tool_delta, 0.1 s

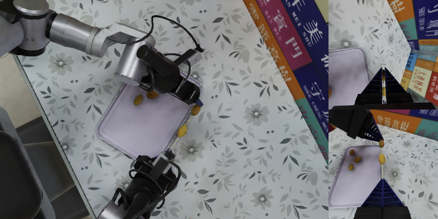R 22 1211 -63, 41 67 62, 83 1 -55, 2. L 108 1209 76, 64 71 -31, 59 -71 -39, 9. Camera 1307, 1 100 5, 100 -1 0

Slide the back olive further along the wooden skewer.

R512499500500504500498 L482501502499497499499
